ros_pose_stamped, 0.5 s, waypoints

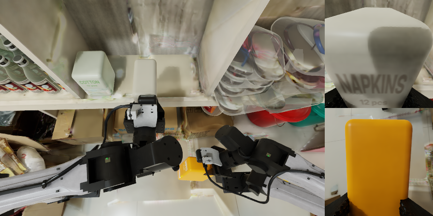R 60 -168 431, -22 53 -82, 96 -2 -27, 42. L 242 42 658, 98 -1 -18, -1 -100 -2, 53. Camera 51 6 1038, 40 -2 -92, -3 -100 1
right_pose: {position: {x: 0.0603, y: -0.1679, z: 0.4310}, orientation: {x: -0.708, y: -0.639, z: -0.098, w: 0.283}}
right_gripper: {position: 0.0425}
left_pose: {position: {x: 0.2422, y: 0.0422, z: 0.6575}, orientation: {x: -0.767, y: 0.010, z: -0.642, w: 0.002}}
left_gripper: {position: 0.0530}

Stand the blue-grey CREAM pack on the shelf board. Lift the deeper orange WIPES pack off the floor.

right_pose: {position: {x: 0.0608, y: -0.1680, z: 0.4308}, orientation: {x: -0.708, y: -0.640, z: -0.099, w: 0.282}}
right_gripper: {position: 0.0000}
left_pose: {position: {x: 0.3494, y: 0.0528, z: 0.6457}, orientation: {x: -0.757, y: 0.009, z: -0.653, w: -0.008}}
left_gripper: {position: 0.0116}
